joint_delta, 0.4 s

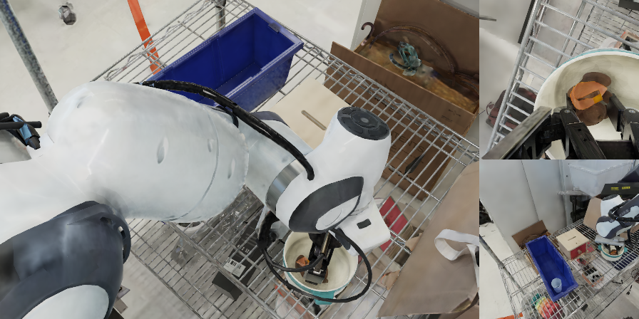R joints 5 52 -14 -92 5 131 54, 628 -100 25, -20 -10 -97, 87 45 -22, 35. Camera 315 -229 903, 37 37 -86, 71 -71 0

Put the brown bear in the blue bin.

R526404512492542439559465
